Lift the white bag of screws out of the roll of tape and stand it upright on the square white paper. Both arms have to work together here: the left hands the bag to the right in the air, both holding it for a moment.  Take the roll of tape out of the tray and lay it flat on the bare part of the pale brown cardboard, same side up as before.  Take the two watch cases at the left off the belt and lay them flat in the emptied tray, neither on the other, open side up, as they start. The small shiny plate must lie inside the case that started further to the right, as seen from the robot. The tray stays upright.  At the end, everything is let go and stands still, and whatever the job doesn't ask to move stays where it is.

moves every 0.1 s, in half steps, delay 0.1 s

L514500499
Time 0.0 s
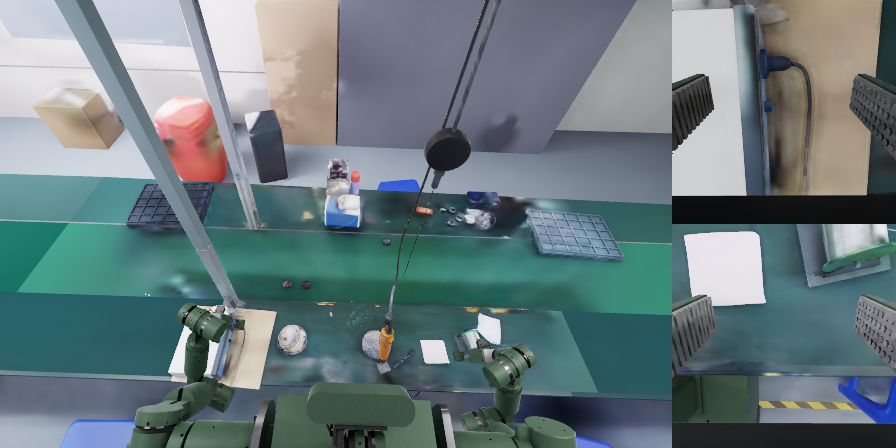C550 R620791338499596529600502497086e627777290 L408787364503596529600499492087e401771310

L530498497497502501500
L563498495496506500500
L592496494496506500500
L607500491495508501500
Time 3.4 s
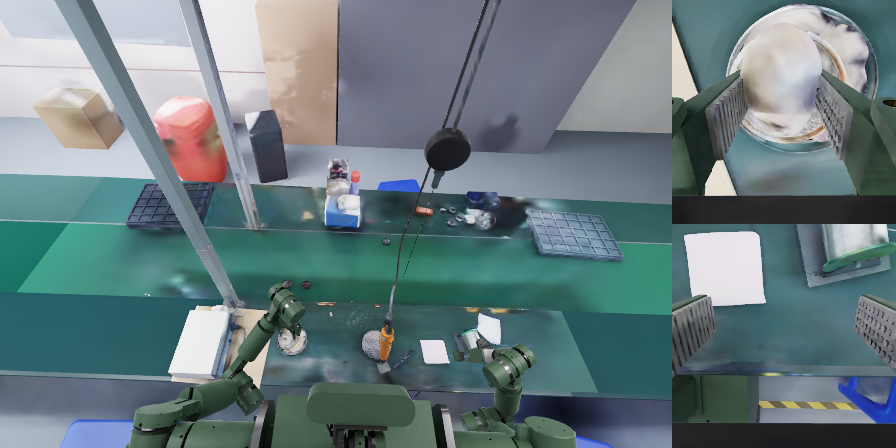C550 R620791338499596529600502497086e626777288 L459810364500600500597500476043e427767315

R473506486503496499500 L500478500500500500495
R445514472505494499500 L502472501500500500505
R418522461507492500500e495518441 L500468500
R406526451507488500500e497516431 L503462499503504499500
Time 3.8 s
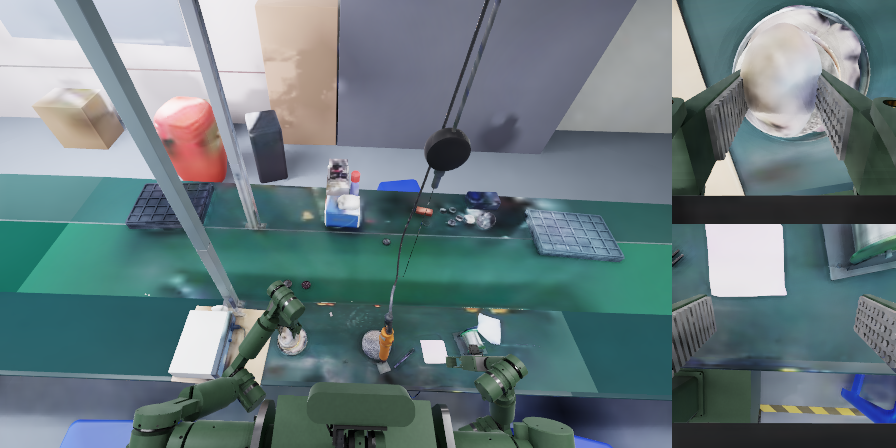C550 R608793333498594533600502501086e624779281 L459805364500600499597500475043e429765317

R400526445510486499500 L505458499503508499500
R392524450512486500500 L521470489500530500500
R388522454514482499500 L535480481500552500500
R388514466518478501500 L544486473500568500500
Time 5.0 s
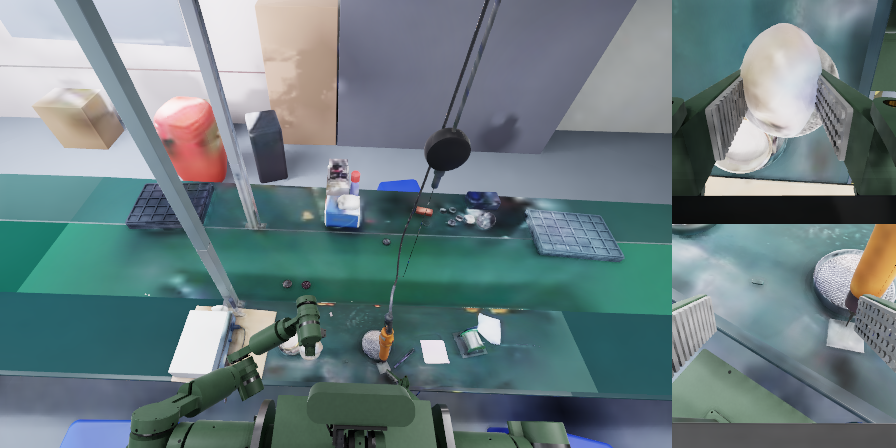C550 R531793323454558568583501556086e636779262 L486796346500600500485500401043e433755326

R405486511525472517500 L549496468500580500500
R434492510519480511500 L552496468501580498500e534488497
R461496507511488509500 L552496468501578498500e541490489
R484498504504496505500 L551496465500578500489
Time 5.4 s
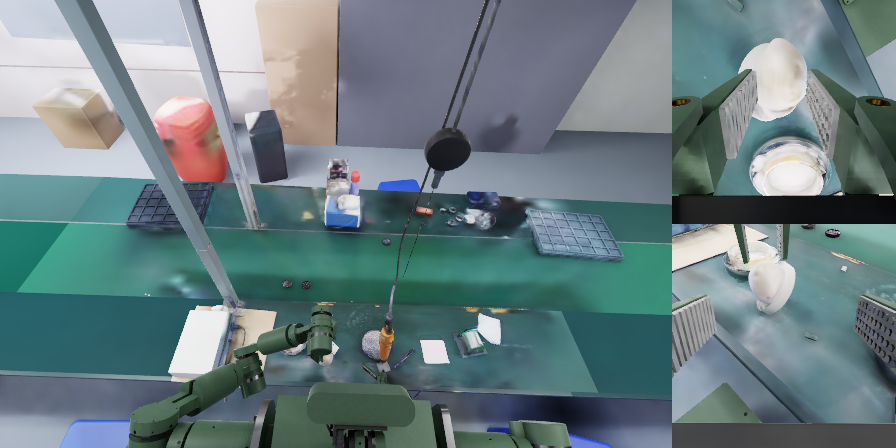C550 R515791325438542566573501568086e641777267 L497795339501600500429500429035e438751327

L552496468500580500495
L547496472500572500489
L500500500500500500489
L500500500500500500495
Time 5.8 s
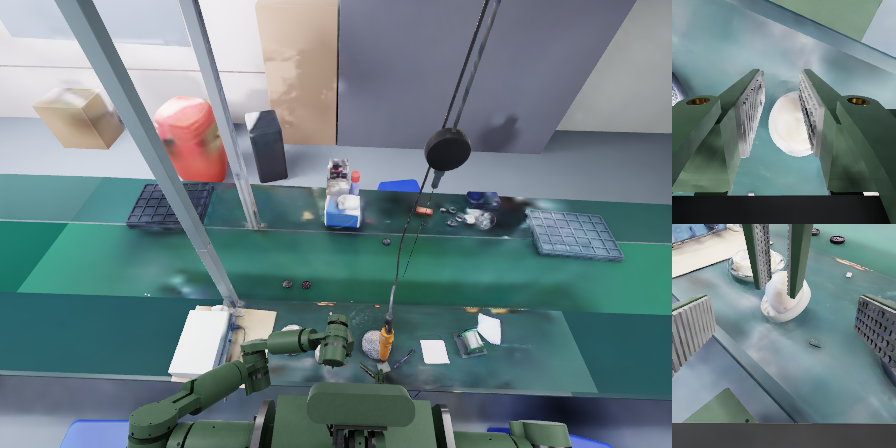C550 R515791325438542566573500568086e641777268 L504794335501600500409500458017e442746329

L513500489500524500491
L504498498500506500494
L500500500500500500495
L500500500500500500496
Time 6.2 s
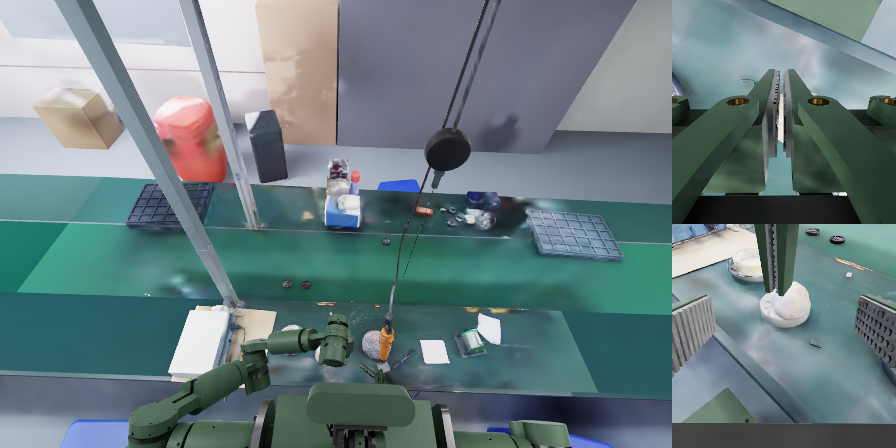C550 R515791325438542566573500568086e641777268 L505795334500600499405500467000e442746329

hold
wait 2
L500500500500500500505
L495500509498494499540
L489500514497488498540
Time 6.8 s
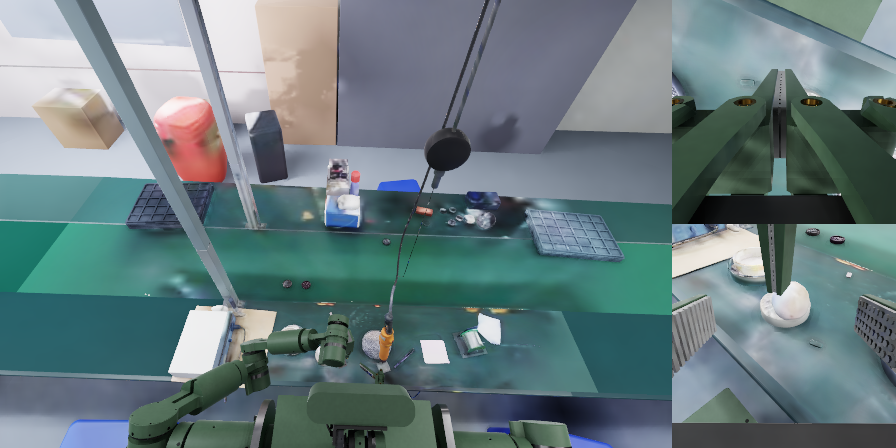C550 R515791325438542566573500568086e641777268 L505794335501600499406500466008e442747328

L477502531490474497540e491524488
L466502545485462494540e483530485
L465502544485460491540
L465502547486460492532
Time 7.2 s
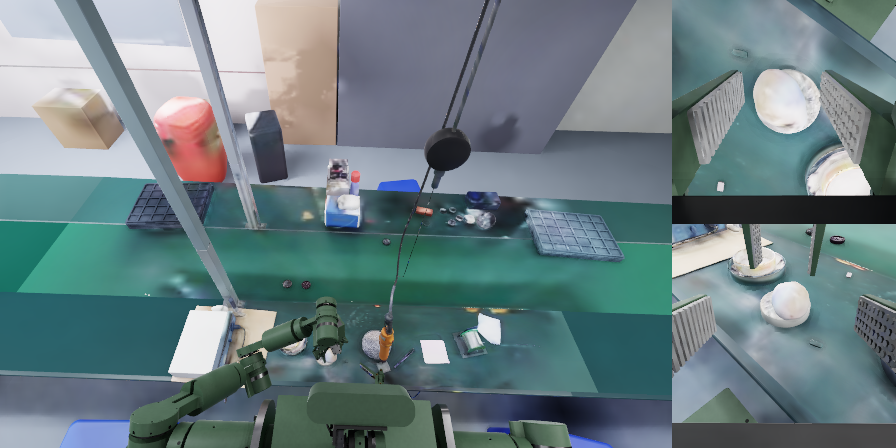C550 R515791325438542566573500568086e641777268 L499795343507599491417500444069e438751327

L475502534490470494516
L484500519496482495505
L493500508499492497500
hold
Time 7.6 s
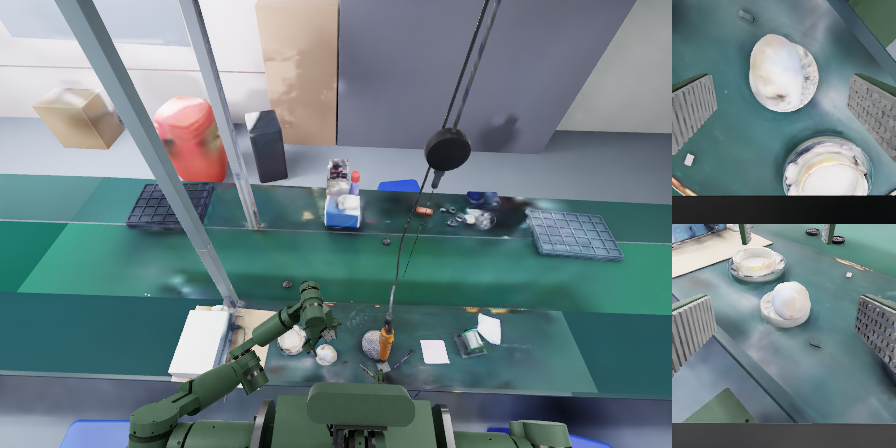C550 R515791325438542566573500568086e641777268 L495795348512598488427500431084e434753328

hold
hold
L503508499502494504495
L503516499505486508495
L508534498511474513495
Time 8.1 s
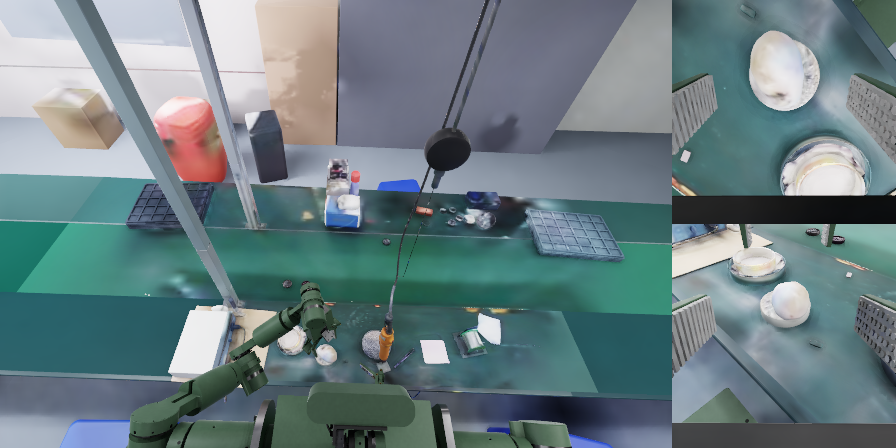C550 R515791325438542566573500568086e641777268 L495796348510599490431500427080e435754326

L512550495515464518489
L509554493511474513489
L505556496507486509489e518526466
L501544498501494505500e515524467
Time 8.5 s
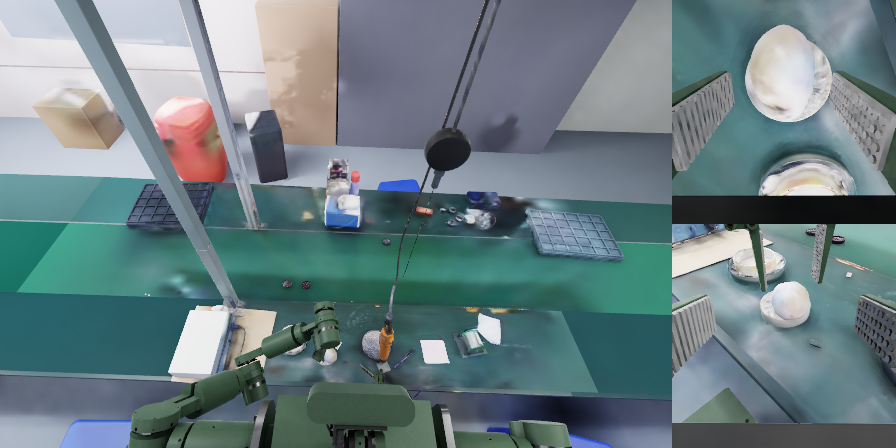C550 R515791325438542566573500568086e641777268 L497808348500600500448501415064e438757322

L502530497
L501514498498500499495
L498504499500500500495
L498500499500500500489e509506489
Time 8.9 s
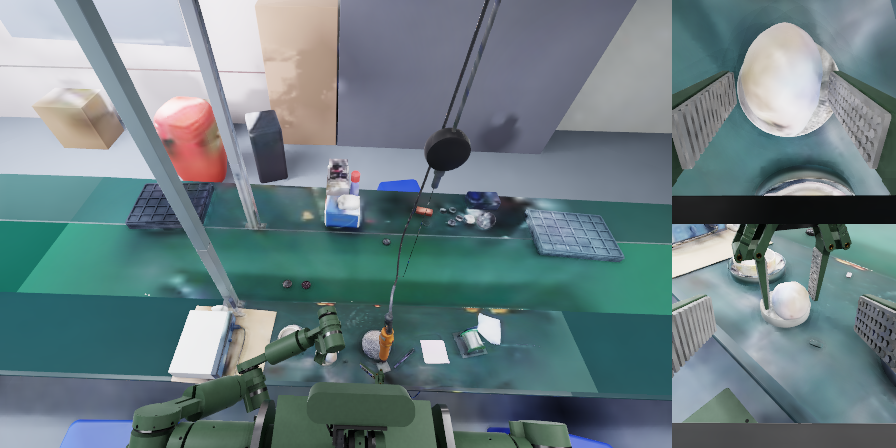C550 R515791325438542566573500568086e641777268 L497812347500600500448500415058e439760318

L500500500500500500489e509506489
L501500498500500500489
L500500500500500500489
L500500500500500500489
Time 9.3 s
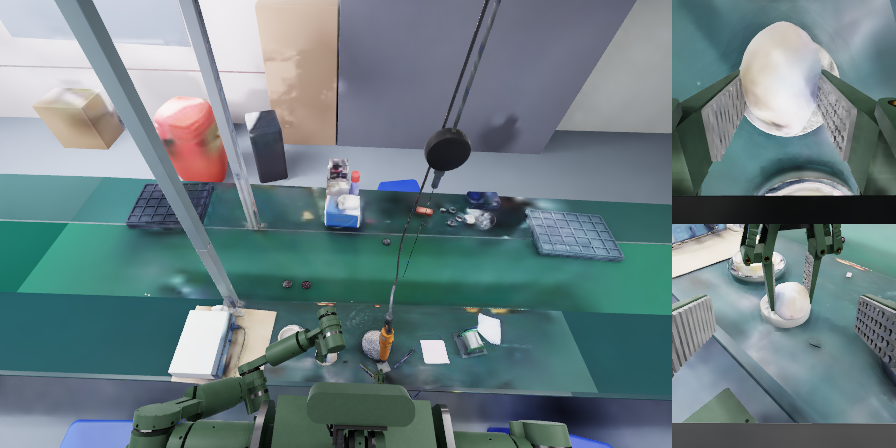C550 R515791325438542566573500568086e641777268 L497812347500600500448500415043e440761317

L500500500500500500489
L500500500500500500495
L500500500500500500495
L500500500500500500495
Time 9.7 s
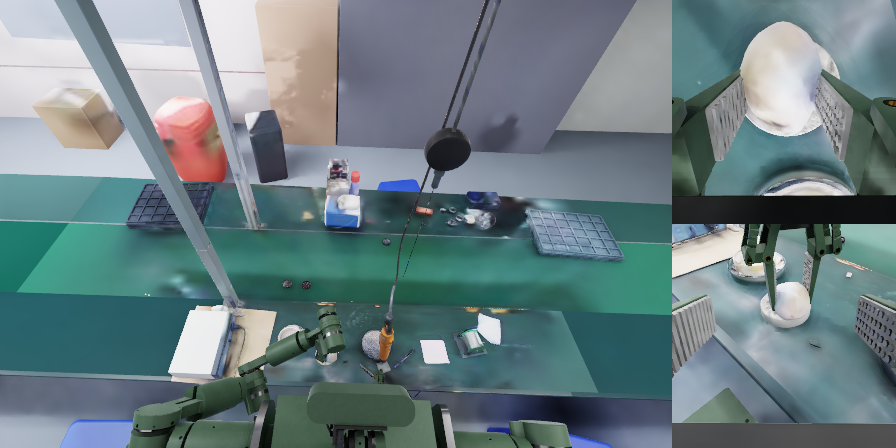C550 R515791325438542566573500568086e641777268 L497812347500600500448500415043e440760317

L500490500500500500505
R499500497 L500478500
L502470501
L502468501
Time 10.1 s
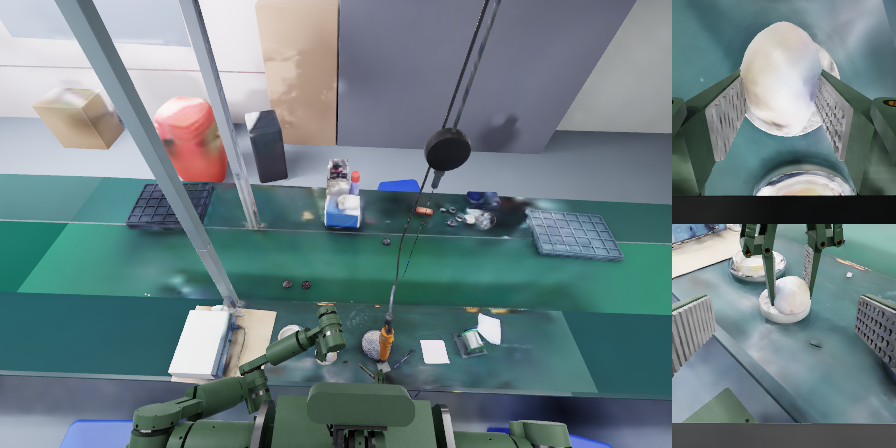C550 R515791325438542566573500568086e641777268 L497808347500600499448499415043e442759318

L504462498500504500500
L505456496500510500500
L517464482501534498500e520484502
L528472468501556498500e520484502
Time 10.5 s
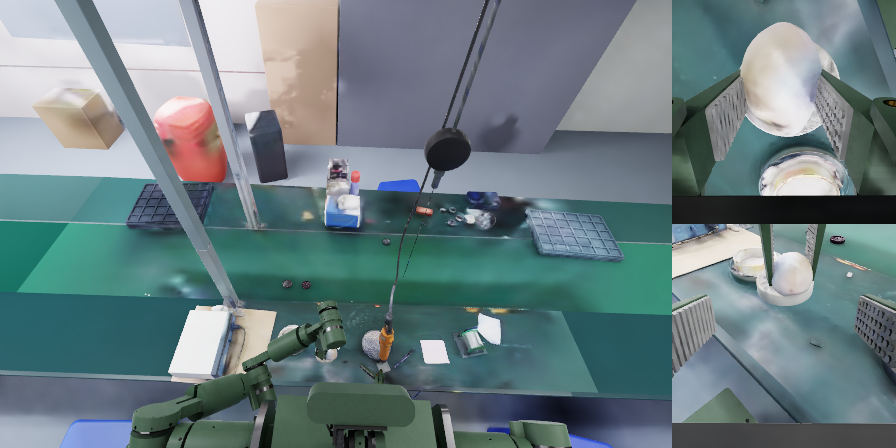C550 R515791325438542566573500568086e641777268 L498800345500600500437500423043e445755320

L534478458500568500500
L539480453500576500500
L536482454500572500500
L532486461503564499500
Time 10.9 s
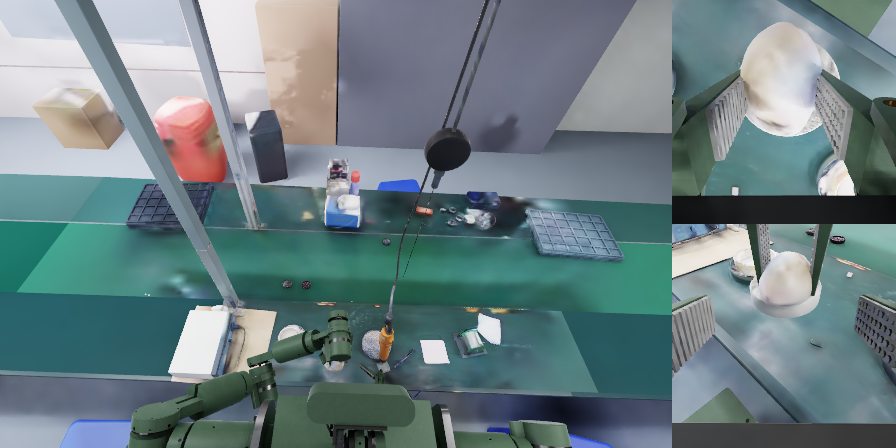C550 R515791325438542566573500568086e641777268 L506795335500600499405499468043e448752321

L522492474501544498500
L512494484500526500500
L506496494500512500500e511500493
Le508504491
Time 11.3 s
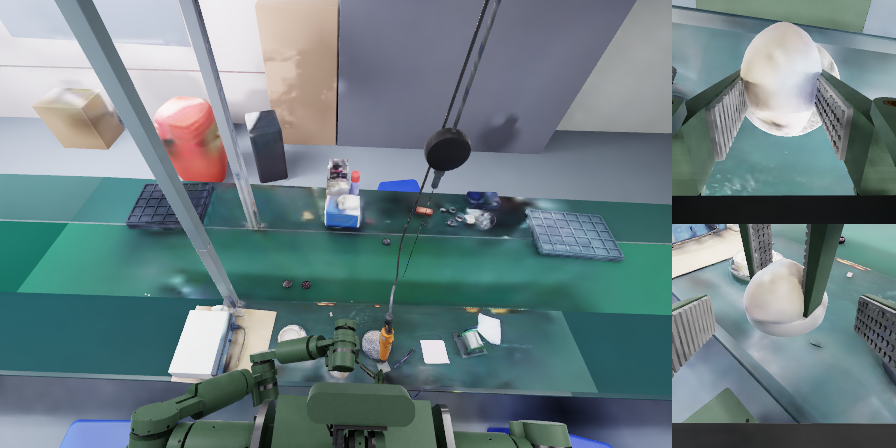C550 R515791325438542566573500568086e641777268 L510794331500600500400500491043e450750322

hold
hold
hold
R491504511
R485510521
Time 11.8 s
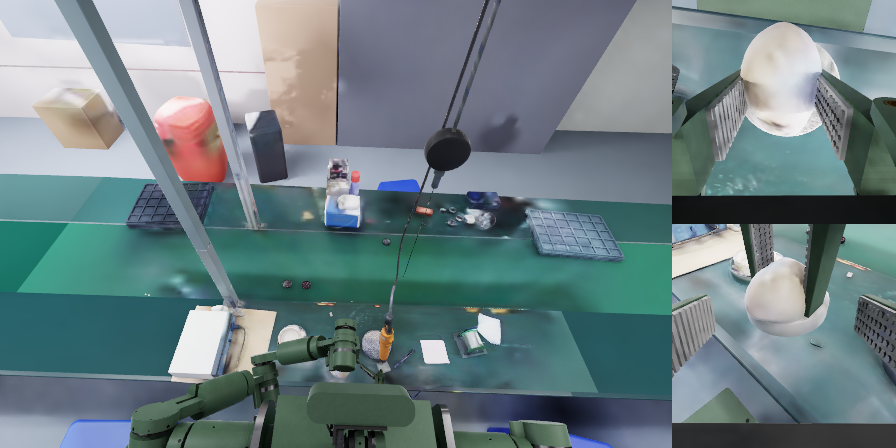C550 R514791326438542566573500568086e640777269 L510794331500600500400500491043e451750321

R479512527
R474516529
R473516530
R474516529
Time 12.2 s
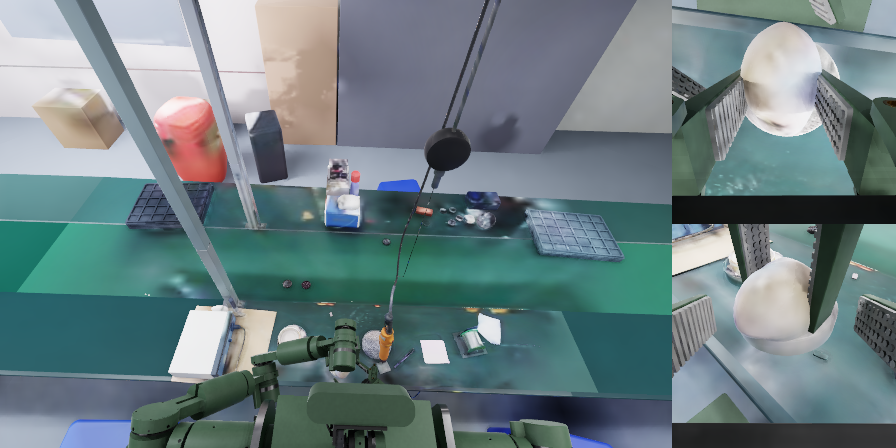C550 R509795332438542566573500568086e636778273 L510794331500600500400500491043e451750321

R478514526
R481512521
R491504511500500500495
R498498503500500500495
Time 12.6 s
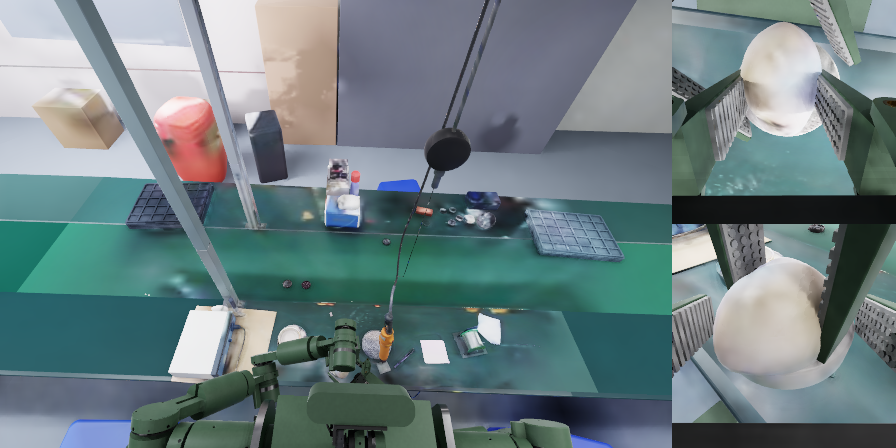C550 R505797336438542566573500568086e633778276 L510794331500600500400500491043e451750321

R500500500500500500495
R500500500500500500490
R500500500500500500490
R500500500500500500490
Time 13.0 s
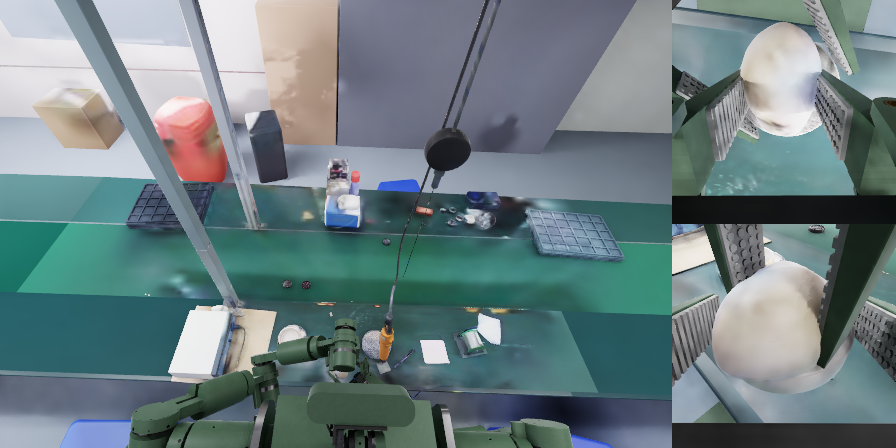C550 R505797336438542566573500568073e633778276 L510794331500600500400500491043e451750321

R500500500500500500490
R500500500500500500495
R500500500500500500495 L501500498500500500514
R500500500500500500495 L501500498500500500508
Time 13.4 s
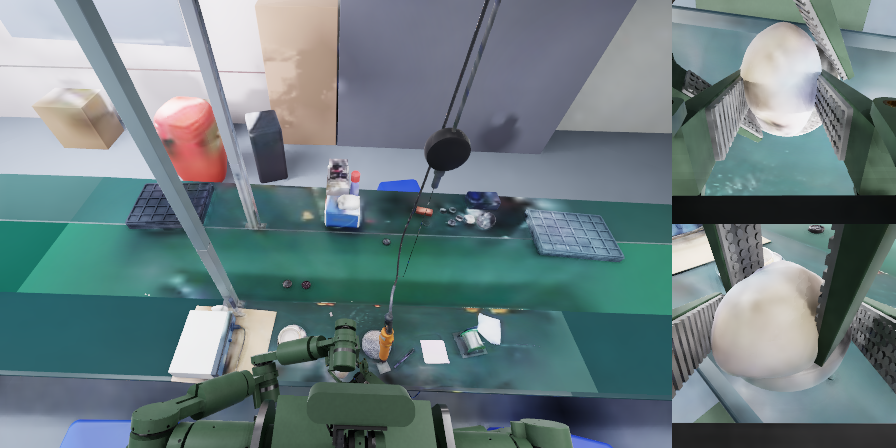C550 R505797336438542566573500568073e633778276 L510794331500600500400500491045e451750321

R500500500500500500505 L500484500500500500505
L499470502
L501452503
L497438505
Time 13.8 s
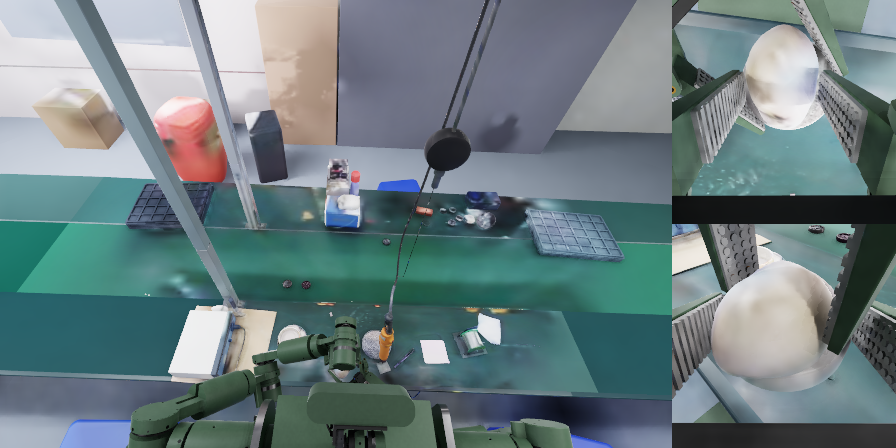C550 R505797336438542566573500568073e633778276 L509788331500600500400500491051e452747322

R514500492 L484458516500500500495
R527500481 L473478526500500500495
R556502461500502500500 L450510545502502501489
R581502446500504500500 L431532561502502501489
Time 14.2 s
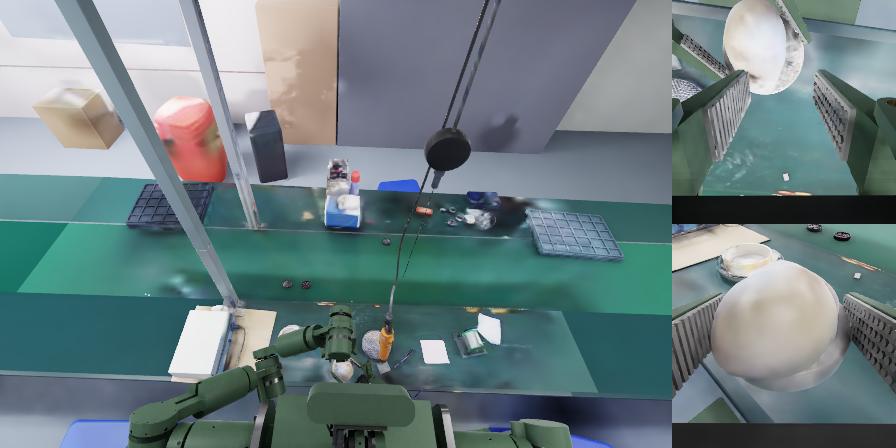C550 R512797332438541567573500568073e640776271 L503783337500600500400500492043e449746325

R599508442498508499500 L421542567500500500489
R606506439498510499500 L418546568500502500489
R614508453498514499500 L415548568501502503492
R622510470498520499500 L417546569502500501495
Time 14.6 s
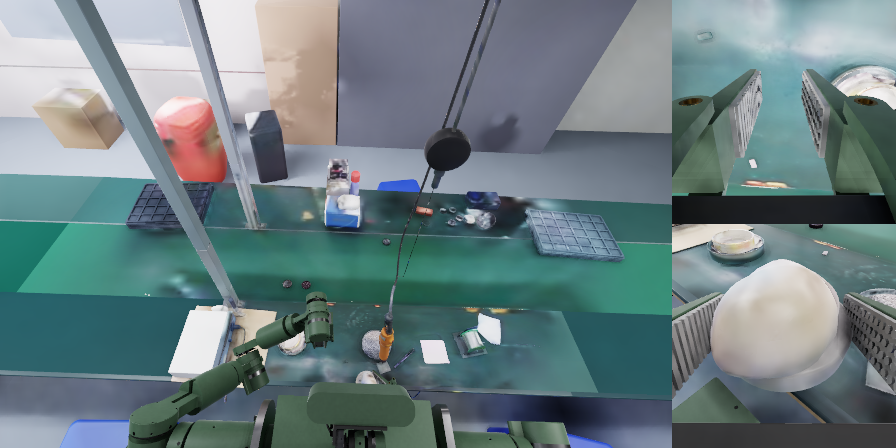C550 R535797320444542572579500561073e658768257 L486793352500600500400500494021e433751329

R625508485501526498500 L423542564
R624508499501530498500 L429540558499502502500e443514501
R620508517498528499500 L449528539e466510499
R615508533498526499500 L471516522
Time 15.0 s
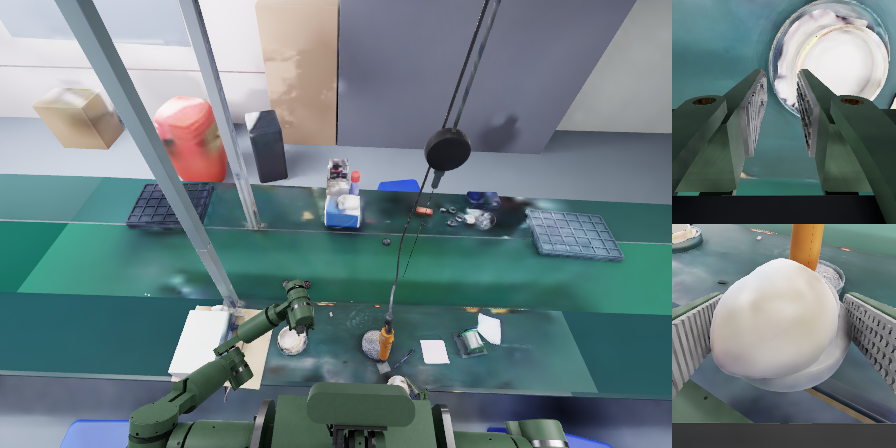C550 R562798320461542582590500543073e671756249 L472801364500600500400500495021e420753331

R605508555500522500500 L487508511
R599508572500518500500 L497502501
R590504588501514498500
R581504594501510498500
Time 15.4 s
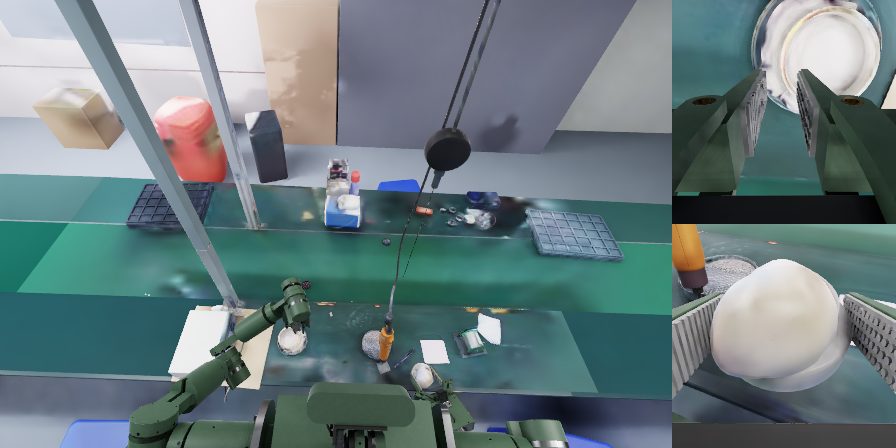C550 R584800335473542586595500530073e679745252 L470802366500600500400500495021e418754331

R572506594501510498500
R570510590501508498500
R550522569502506501500
R539534548503506499500e497506505
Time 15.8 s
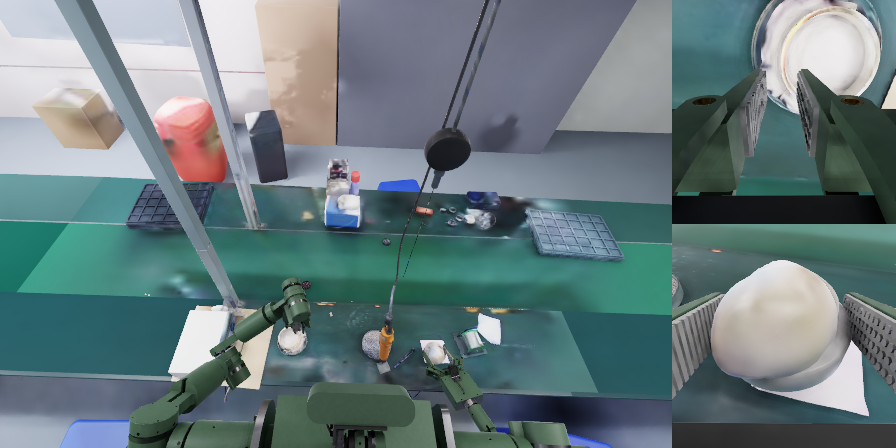C550 R598804353478542588597500524073e683739256 L470802366500600500400500495021e418754331

R518544525
R504548505
R500534500 Le507508492
R500522500 Le509508493
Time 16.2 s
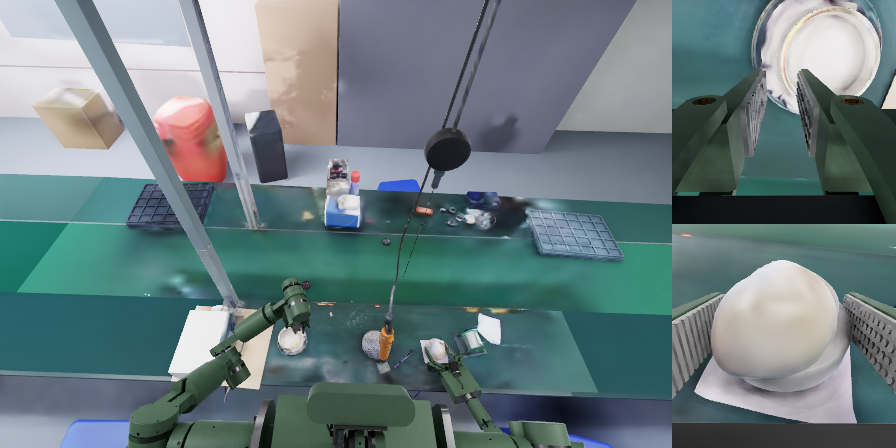C550 R600813357479542589597500523073e682742257 L470802366499600500400499495021e419754330

R500510500500500500514
R500500500500500500513
R500498500500500500510
R500500500500500500505
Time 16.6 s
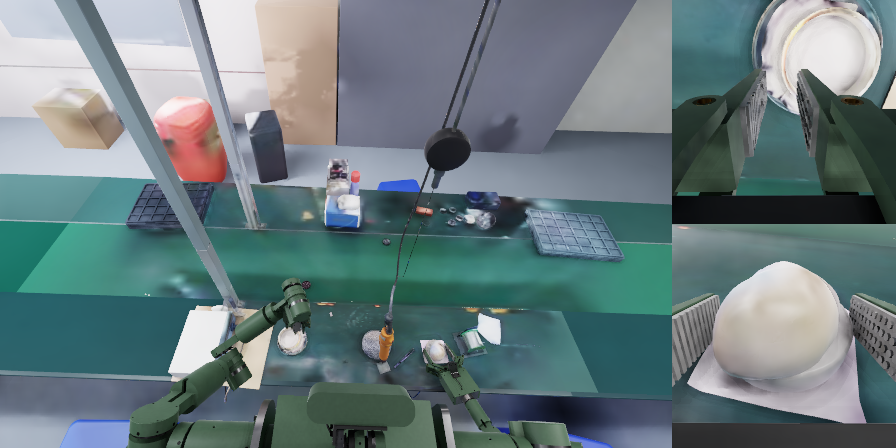C550 R600814357479542588597500523082e682743257 L470802366500600500400500495021e419754330

hold
hold
hold
R503492488 L500514493501500498496
R504484477 L500528484
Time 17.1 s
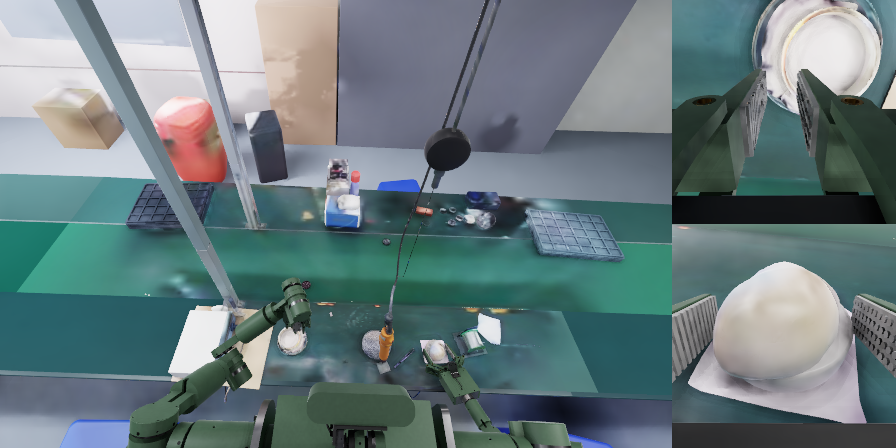C550 R600813356479541589597500523082e682741256 L470803365500600501400500495021e419756329

R510464455 L499542486
R516446437 L500552493
R517442431 L498540496
R519436428 L499524497
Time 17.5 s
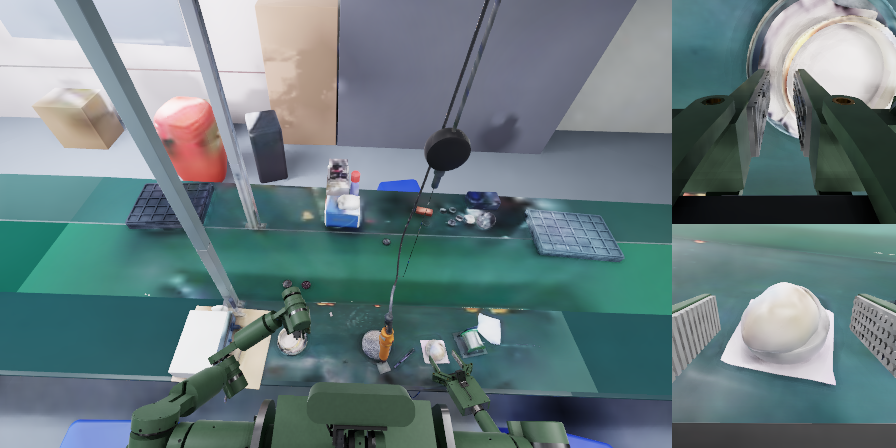C550 R603802344479541589597500523082e686732252 L470812363500600501400500495016e417760326

R514456448 L500510500500500500495
R508476467 L498502499500500500495
R504488486 L500500500500500500494e511506493
L500500500500500500495e511506493
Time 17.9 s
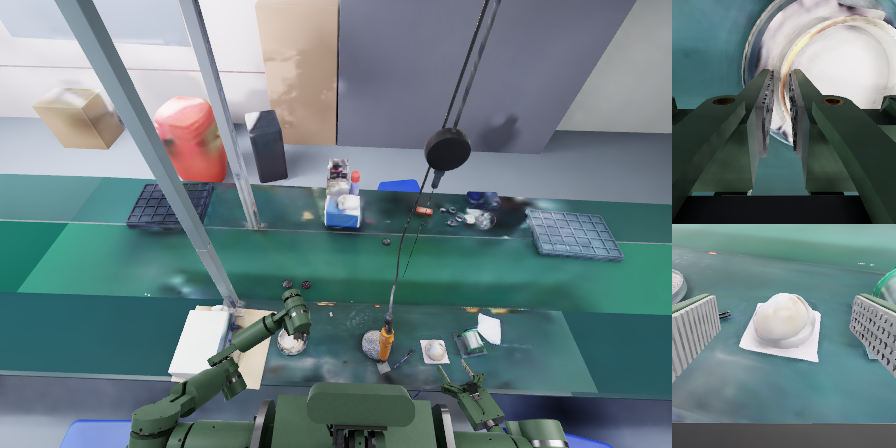C550 R605795336479542589597500523082e689724249 L470813363500600501400500495010e416761325

L501500498498500499495
L500500500500500500495
L500500500500500500495
L500500500500500500495
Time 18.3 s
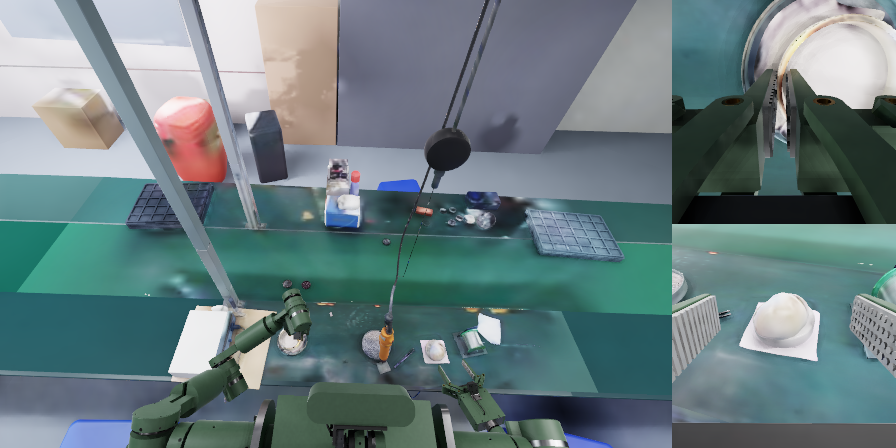C550 R605795336479542589597500523082e689723249 L470813363500600500400500495006e417761324

L500500500500500500506
hold
L500488500
L500476500
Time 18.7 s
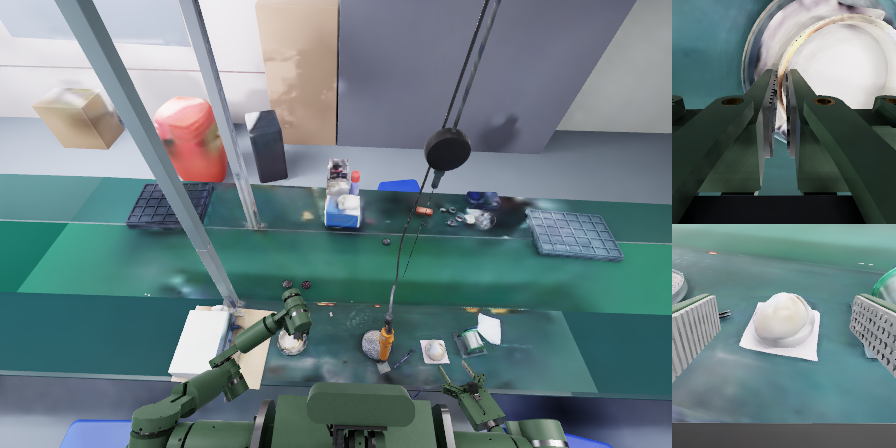C550 R605795336479542589597500523082e689723249 L470812363500600500400500495006e418761325

L499466502
L499458502
L475468515
L450480529
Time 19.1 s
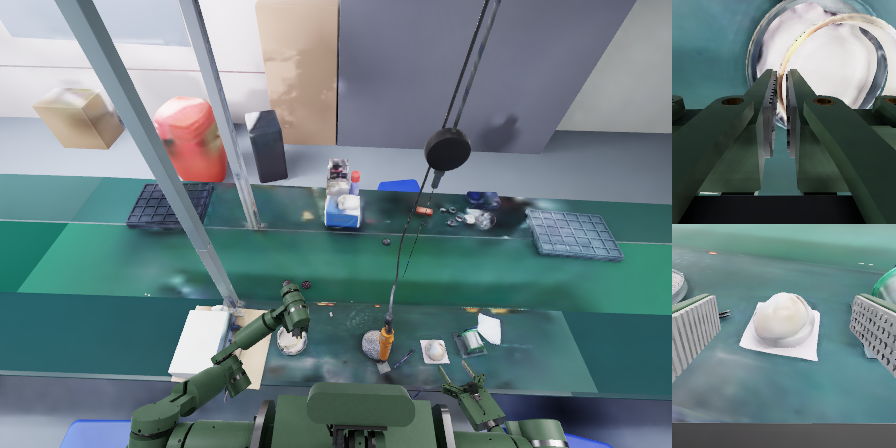C550 R605795336479542589597500523082e689723249 L468805364501600500400501495006e416758327

L425490540
L409496548
L409502548
L412506546
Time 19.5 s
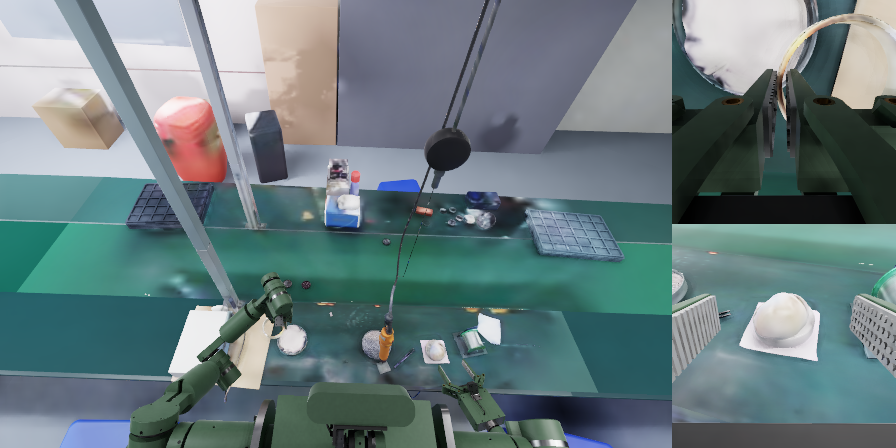C550 R605795336479542589597500523082e689723249 L450804374501600500400501495006e406757328

L437516532
L460526520
L480534507
L496536500
